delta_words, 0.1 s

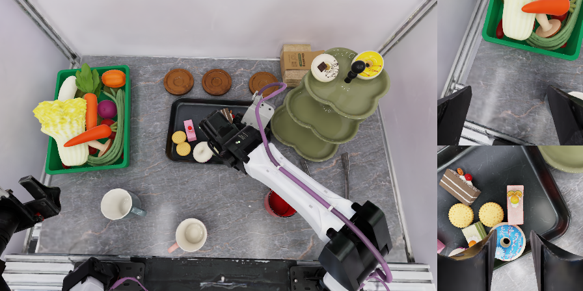R 82 662 232, 35 73 58, 85 1 -52, 42. L -417 543 54, -26 62 74, 94 0 33, 92. Camera 766, 0 95 31, 100 0 0

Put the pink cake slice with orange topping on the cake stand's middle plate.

R right 5 down 28 away 8 tipaway 0 close 1 L right 0 tipaway 0
